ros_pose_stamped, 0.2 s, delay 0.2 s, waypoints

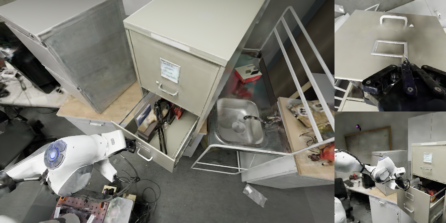R 435 -308 387, 46 -28 -84, 35 93 -11, 0. Camera 239 -503 1042, 51 9 -86, 19 -98 0
pose: {position: {x: 0.4347, y: -0.3076, z: 0.3873}, orientation: {x: 0.158, y: 0.947, z: -0.104, w: 0.260}}
gripper: {position: 0.0000}

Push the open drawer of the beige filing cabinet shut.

pose: {position: {x: 0.5164, y: -0.3394, z: 0.3921}, orientation: {x: 0.150, y: 0.934, z: -0.112, w: 0.305}}
